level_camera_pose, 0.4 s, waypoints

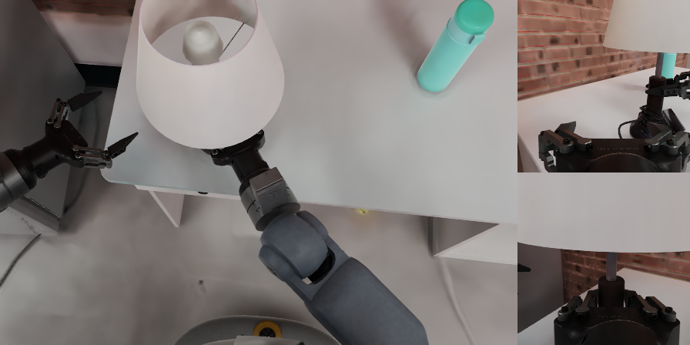R -78 812 383, -44 20 87, 89 -1 45, 35. L -236 819 366, 73 25 64, 66 0 -75, 100. Camera 967, 0 95 30, 100 0 0
R480703346456520587589499545035 L441705341573525564566500425100

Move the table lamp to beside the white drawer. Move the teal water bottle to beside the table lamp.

R465705344448520583585500553000 L425705341571526566568499427100
